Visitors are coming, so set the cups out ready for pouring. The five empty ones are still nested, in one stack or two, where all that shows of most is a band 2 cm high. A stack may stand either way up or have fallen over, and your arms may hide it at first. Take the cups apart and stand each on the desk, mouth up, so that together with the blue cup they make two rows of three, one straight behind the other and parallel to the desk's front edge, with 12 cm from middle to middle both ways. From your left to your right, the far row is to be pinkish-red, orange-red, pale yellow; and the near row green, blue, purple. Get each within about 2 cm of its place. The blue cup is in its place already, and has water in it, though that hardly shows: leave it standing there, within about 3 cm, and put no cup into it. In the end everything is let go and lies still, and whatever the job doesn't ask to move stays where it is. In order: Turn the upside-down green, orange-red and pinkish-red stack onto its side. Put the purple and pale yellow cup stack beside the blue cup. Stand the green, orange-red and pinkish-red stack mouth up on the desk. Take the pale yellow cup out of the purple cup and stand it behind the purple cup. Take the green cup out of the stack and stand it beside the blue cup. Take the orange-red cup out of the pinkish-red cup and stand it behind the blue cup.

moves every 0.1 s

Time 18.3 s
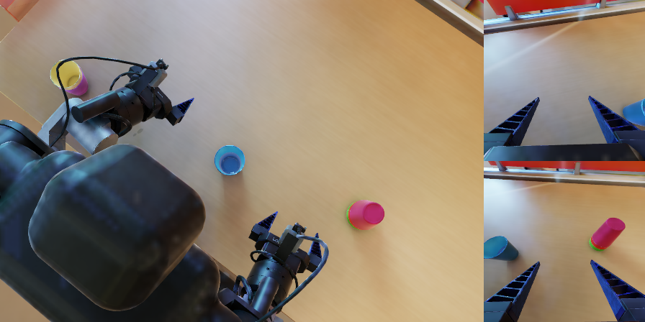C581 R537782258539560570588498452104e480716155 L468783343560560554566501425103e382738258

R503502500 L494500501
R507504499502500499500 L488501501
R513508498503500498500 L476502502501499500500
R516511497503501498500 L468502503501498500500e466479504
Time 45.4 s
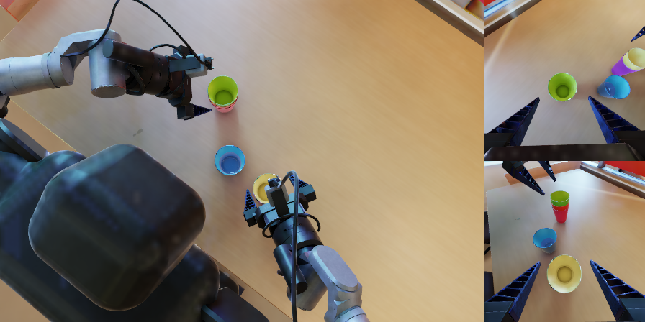C581 R520783282470560574593500538102e562694184 L487776337568573505507500400103e377720319

R504498490 L507500503
R503498491 L507500503500500501500
R501499494 L504500502
R501499495 L503500501
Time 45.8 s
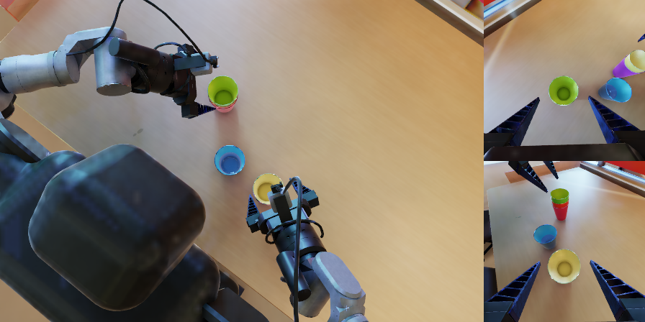C581 R521782279470561574593500538102e562692182 L489776338567574505507500400103e380720321

R501499495 L503501501
R502499495 L504500501
R501499496 L503500501
R501499496499500500500 L503500502
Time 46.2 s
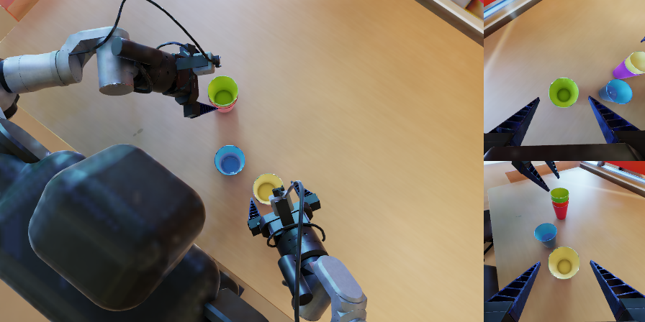C581 R522782277470561573593500538102e561691181 L491776338567574505507500400103e381721321

R501498496 L503501502
R501498497 L503500501
hold
hold
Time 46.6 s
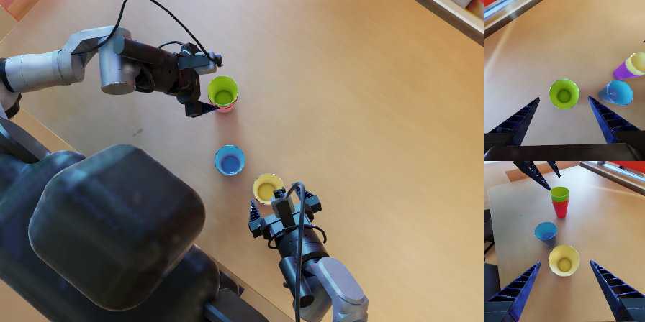C581 R522782276470562573593500538102e561691180 L491776338567574505507500400103e382722321

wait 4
R499506503 L503507501
R497512506 L505514501
R496519509 L508521500
R496523511 L510524501
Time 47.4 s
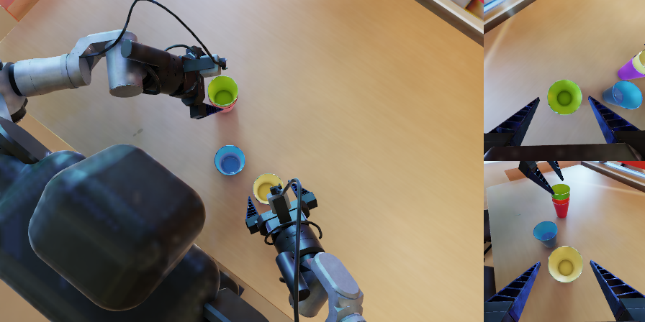C581 R520787279470561573593501538102e561696182 L494783339567574505507500400103e385724320

R498517508500500499491 L507518501500500501490
R500511504500500499491 L503511501500500501490
R501506502500500499468 L502505500500500500467
R501503500499500500472 L501502500500500500472
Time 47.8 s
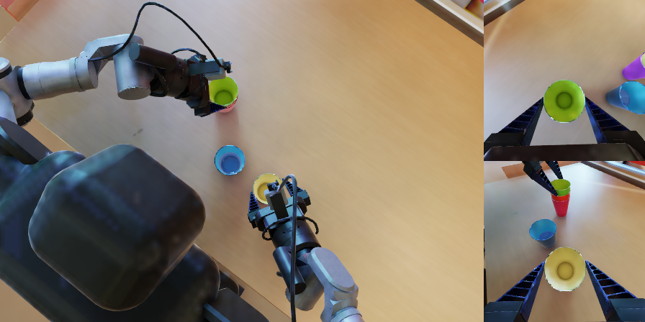C581 R520791281470561573592500538079e560700184 L495787339566575505507500400078e387726319

R501501500499500500484 L501499500500500500485
R501500500500500499491 L500498500500500500492
R501496500500501499491 L500494500500500500492
R501492499500501500491 L500490500500500500492
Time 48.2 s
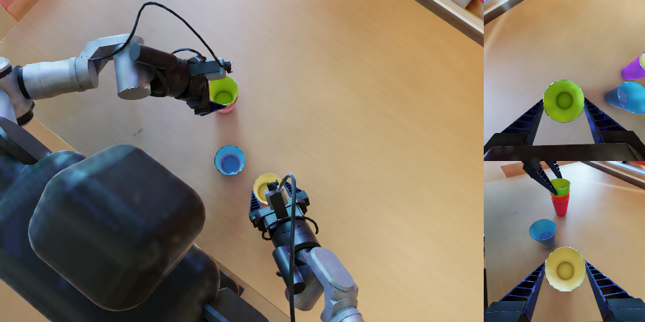C581 R520790280471562573593500538076e561698184 L495786338566575505508499400075e387726320

R500480500 L501478502
R500469501 L500468502
R499463502 L501461502
R499462501 L501460501
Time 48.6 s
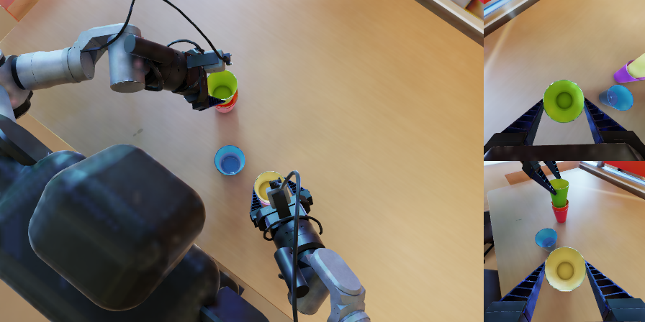C581 R520777280471562573593500537076e563689184 L495774339566575504508499400075e387722323

R499472500 L502469501
R499482501 L501479502
R500492500 L500491501
R500497500 L500496501e499502498
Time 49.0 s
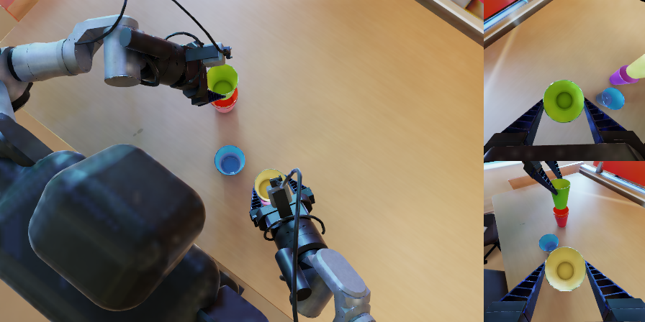C581 R520771280470561573593500537076e564683183 L496767339566575505508500400075e387719326

hold
hold
hold
hold
R504500505 L494499498
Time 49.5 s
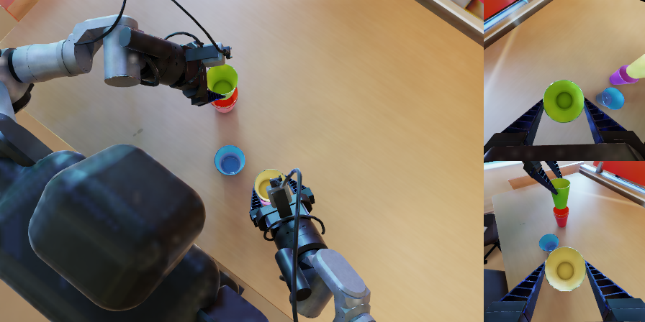C581 R520771281470561573593500537076e564683184 L495767339566575505508500400075e386719325

R508499509500502500490 L489498496500502500490
R515497518501505500490 L479497493500503500490
R520496524501508500490 L472496491500503500490
R523498528501509499490 L469499487500504501490
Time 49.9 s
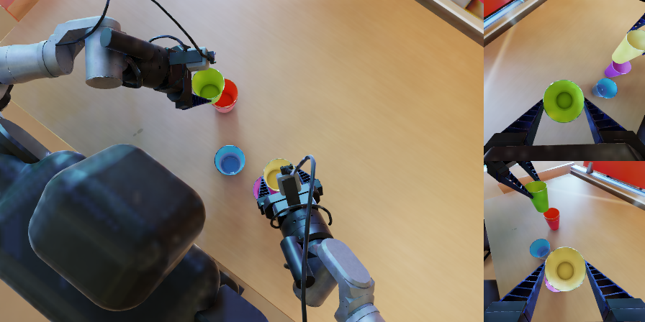C581 R526770288477561576596501529076e565685187 L486765335566575502503500400075e378716323

R522501528500510499490 L470502486500504500490
R520509526500510500490 L474512485
R518516525501510500490 L478520484500501500490
R516525519500511499490 L486525482
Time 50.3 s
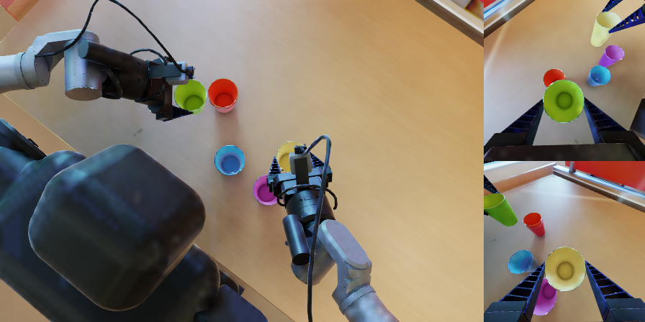C581 R534775298489561578599500514076e565694192 L477771329567574500500501400075e368713316

R513528515500511500490 L492528482
R511531513500510500490 L497529479499498499490
R511532511499509500490 L498530480499497499490e498522472
R508532508499507500490 L499530478498497500490
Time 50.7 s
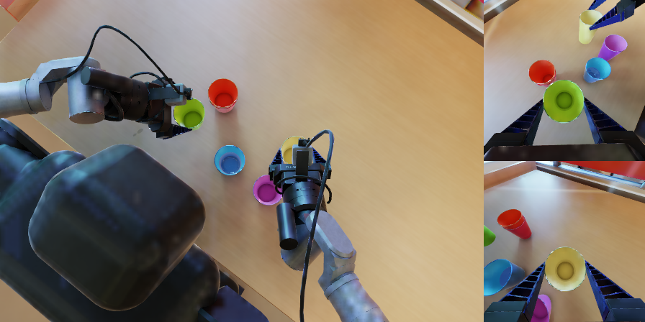C581 R538787303499561579600500501076e561707196 L476782322568574502502501400075e366720306

R507531507500506500490e483531502 L500529479499496501490
R504523503500504500490e487522499 L500529481499496501490
R503513500 L499529483499497501490
R502506501 L498521490
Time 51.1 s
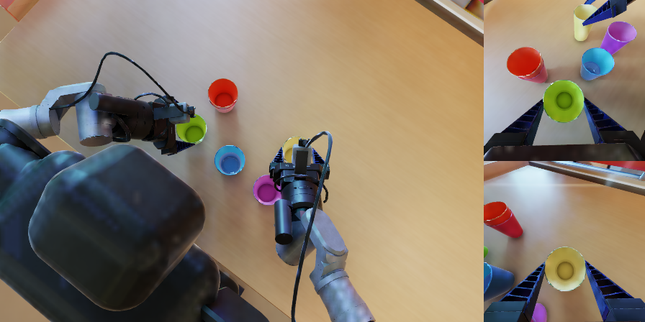C581 R539795304502561579600500497076e557715196 L476794315567574505507501400075e368727297

R501504501 L499513495
R500502501500500500521 L500507499
R500501500500500500521 L500505499
R501492496500500500518 L500502499500499500522
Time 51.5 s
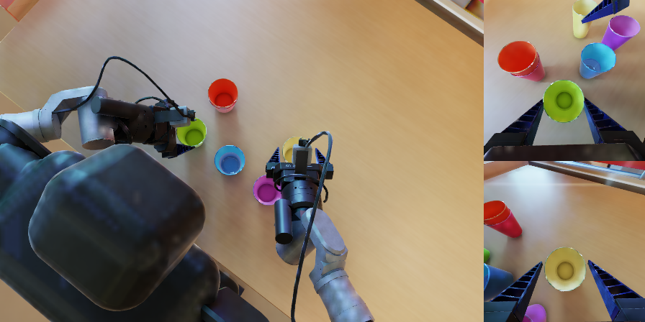C581 R540795304503561579600500497095e557714196 L475796315566575505507501400078e368728296

R501483491500500500506 L500501500499499500522
R506475483500500500506 L500491500499500500518
R510472476 L500483504500500500506
R515474476 L508478513501501499505
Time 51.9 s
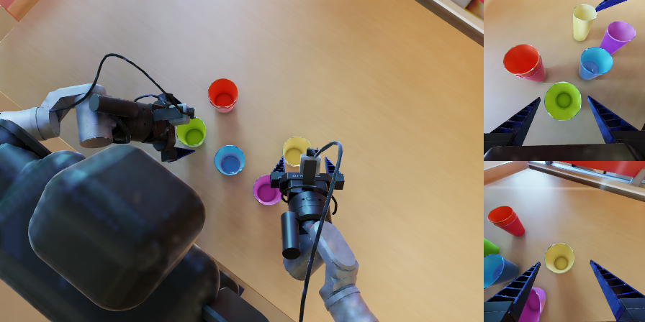C581 R543785296503562579600499497102e560704189 L476792315566575504508499400100e368727297

R515476478 L514479521
R516478478 L516484526
R515479478 L514489525
R511484484 L510493523
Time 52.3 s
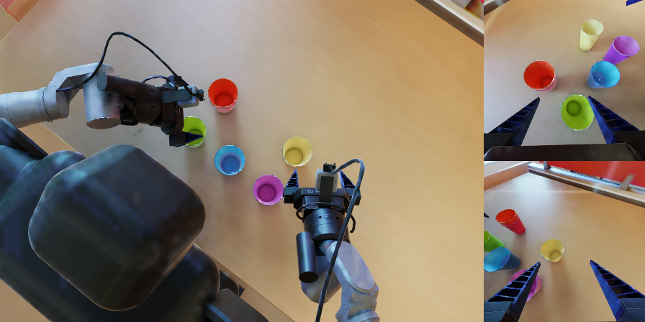C581 R550776287503562579600500497102e562692181 L482786324567574504507500400102e373727306

R507489490 L509494522
R503495495 L508496519
R501499498 L508496517
L508496514
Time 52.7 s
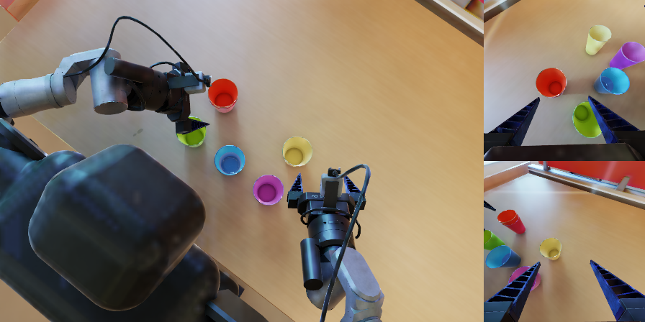C581 R551774285503562579600500497102e561688179 L485784331567574504507500400102e377727311

L508496513
L507497511
L507497509
L507498508
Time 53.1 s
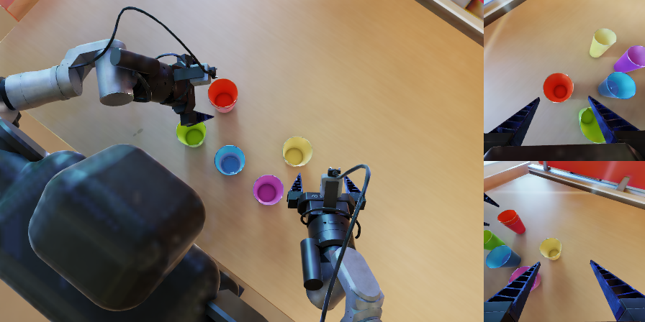C581 R551774285503561579600500497102e561688179 L488783335567574505507500400102e380727314

L506498507
L504499504
L503499503
L503499503
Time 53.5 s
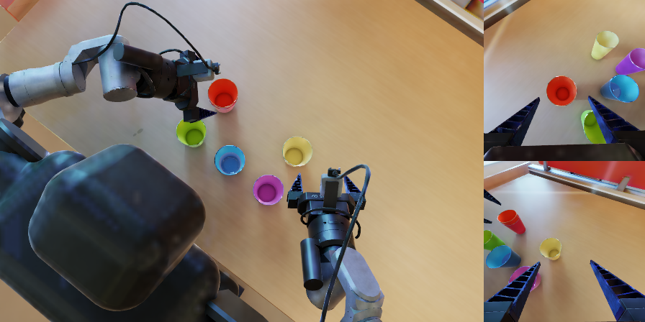C581 R551774285503561579600500497102e561688179 L490782337567574505507500400102e382727315

L504499504
L503499503
L503499503
L503499504
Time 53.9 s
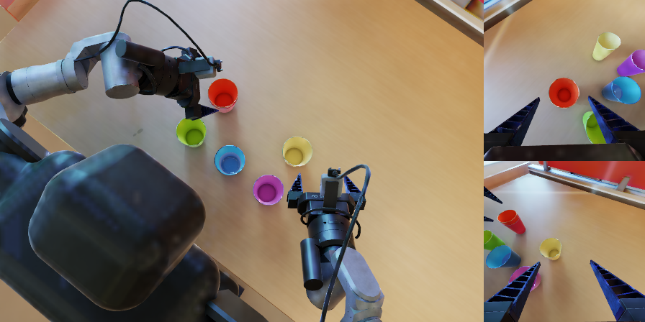C581 R551774285503561579600500497102e561688179 L491782338567574505507500400102e383727316

L502499502
hold
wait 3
L504507501
L507513501
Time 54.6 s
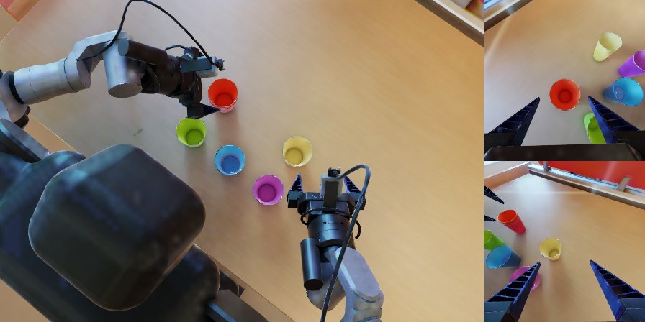C581 R551774285503561579600500497102e561688179 L492784339567574505507500400102e384727316

L508520501
L509523501
L506518501499499501491
L504511501500499501491
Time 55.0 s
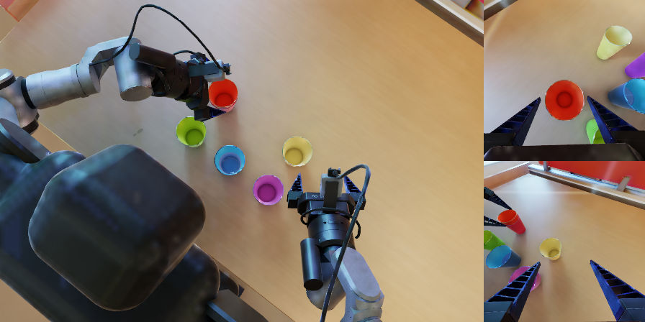C581 R551774285503561579600500497102e561688179 L495791339566575505508500400094e388730315

L502505501500500500468
L501503500500500500472
L500500501500500500485
L500499500500500500492
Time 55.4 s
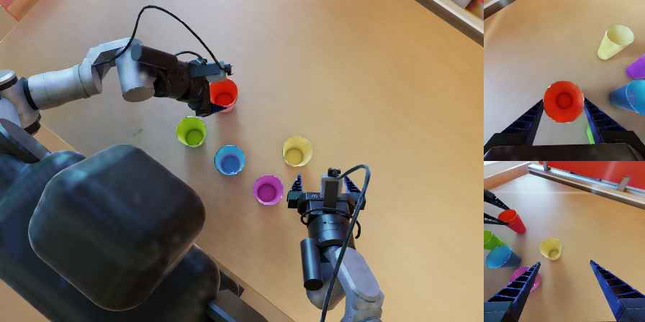C581 R551774285503561579600500497102e561688179 L496792339567575505507500400075e389731315

L499495501500500500492
L499491501500500500492
L500478502
L501468502
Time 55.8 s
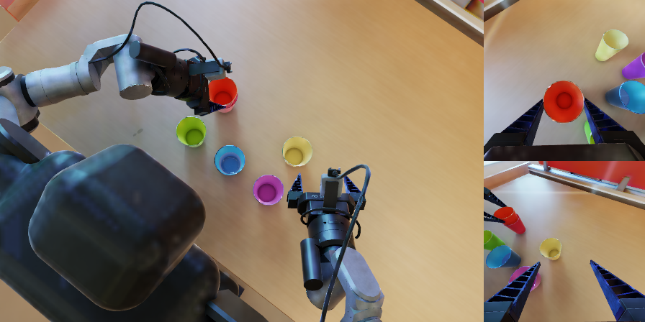C581 R551774285503561579600500497102e561688179 L495786339566575504508499400075e388729317

L502461502
L500461501
L501470502
L501481502
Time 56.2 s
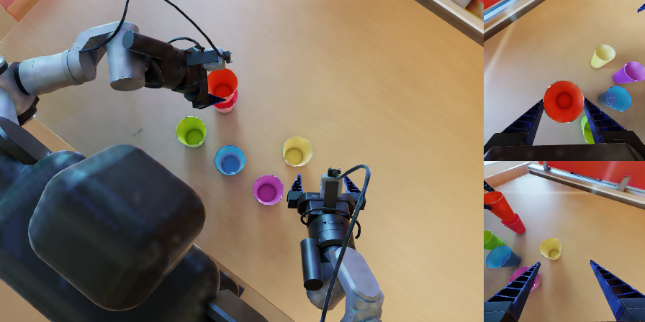C581 R551774285503561579600500497102e561688179 L496773339566575504508499400075e388726320

L500491501
L499496501
L499499501
hold
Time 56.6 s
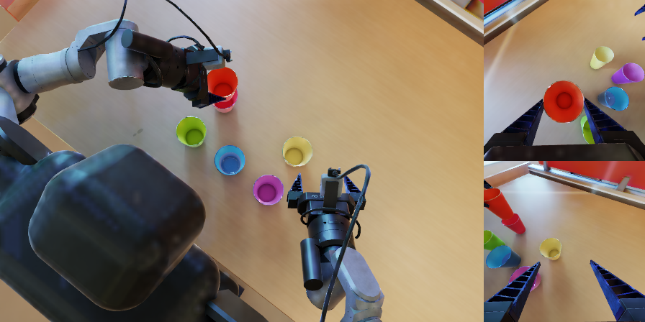C581 R551774285503561579600500497102e561688179 L496771339567574505507499400075e388725321

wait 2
L504500498
L508499494
L518496485
L524495480
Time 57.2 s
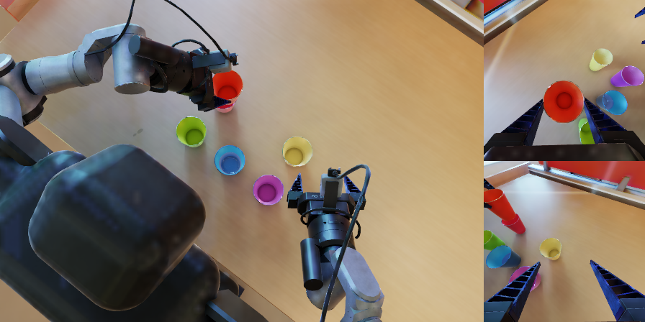C581 R551774285503561579600500497102e561688179 L500771336566575505508500400075e392727321

L528497477500501498490
L527501477
L524511478
L521519481
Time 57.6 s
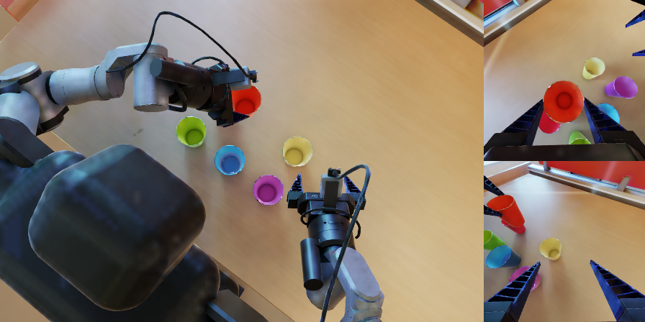C581 R551774285503561579600500497102e561688179 L510773327567574505508500400075e401732319

L516526484
L514528487
L510530489
L507528490
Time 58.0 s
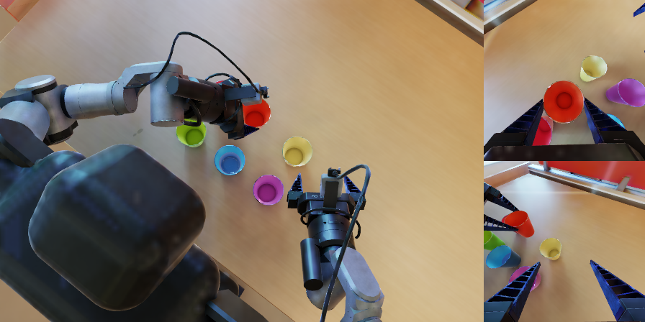C581 R551774285503561579600500497102e561688179 L516784323568574505508500400075e405736314

L504521493500500501490
L503517495
L503515496
L501515496
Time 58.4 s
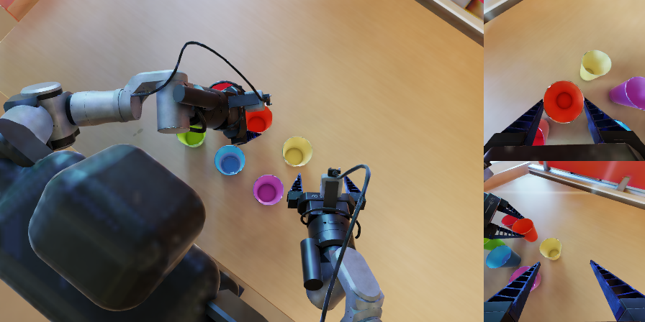C581 R551774285503561579600500497102e561688179 L517791321567574506508500400075e407738311

L501512496
L501509497
L501507497
L501507498
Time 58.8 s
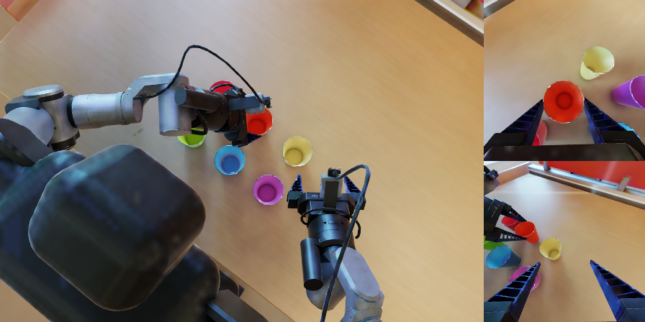C581 R551774285503561579600500497102e561688179 L517794321567574506508500400075e407739310

L501507497
L501507498
L500506498
L500504498500501501522
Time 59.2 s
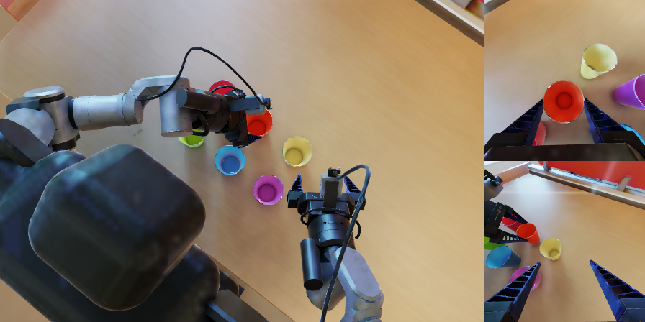C581 R551774285503561579600500497102e561688179 L517796321567574505508500400078e407739309

L500502498500501501522
L501500498500500500514
L501500498
L501501498
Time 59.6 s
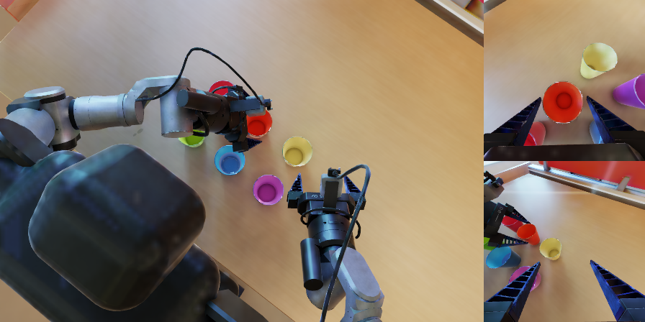C581 R551774285503561579600500497102e561688179 L517796321567574505508500400096e407739309

hold
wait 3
L498494500
L495487500
L489475501500500500508
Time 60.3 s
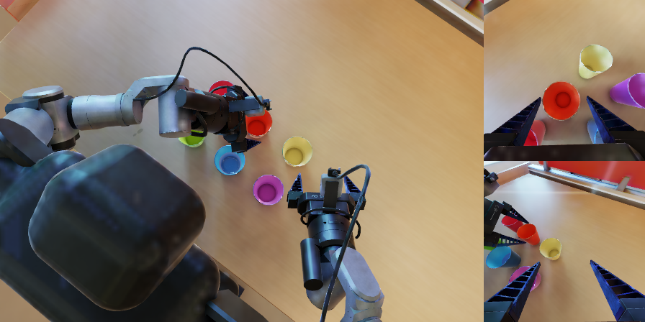C581 R551774285503561579600500497102e561688179 L516793320566575505507500400097e406738310

L484466501500500500508
L483462500
L483462500
L487472500
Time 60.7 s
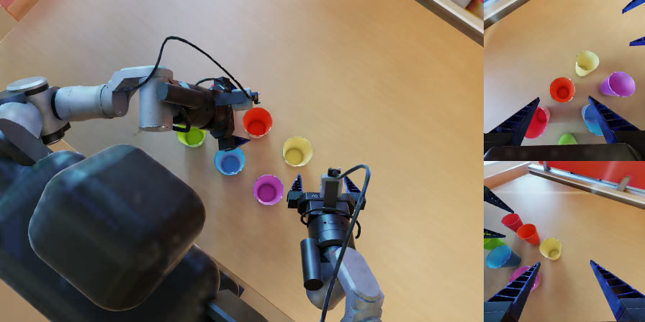C581 R551774285503561579600500497102e561688179 L509779319566575505507500400103e401736313

L492480501
L495491501
L498496502
hold
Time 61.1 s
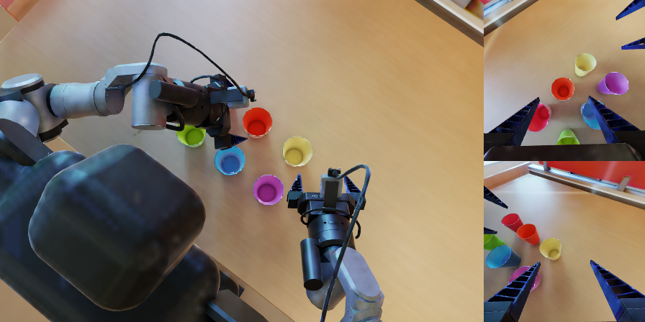C581 R551774285503561579600500497102e561688179 L508775319567574505507500400103e399735314

hold
hold
hold
hold
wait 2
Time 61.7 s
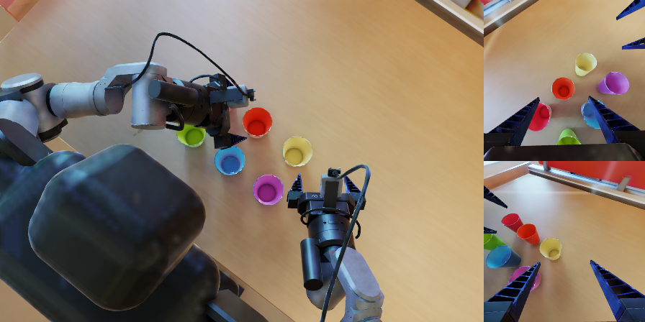C581 R551774285503561579600500497102e561688179 L508775320567575505507500400103e399735315

hold
hold
hold
hold
